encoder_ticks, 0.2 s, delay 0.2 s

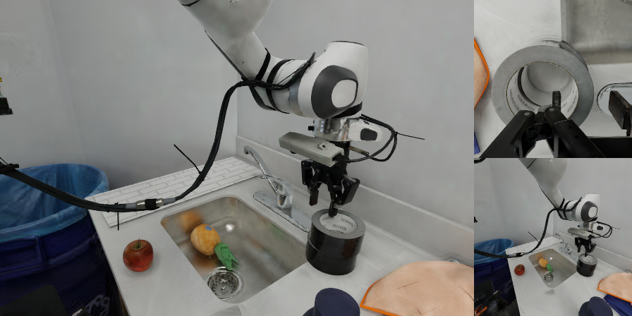R joints -14 36 7 -91 -5 126 7, 685 -96 119, -2 1 -100, 21 98 0, 54. Camera 165 -341 455, 65 66 -37, 71 -70 -1
1885,2459,2133,1012,1992,3477,2130,54

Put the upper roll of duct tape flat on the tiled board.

1893,2475,2128,989,1982,3530,2142,54
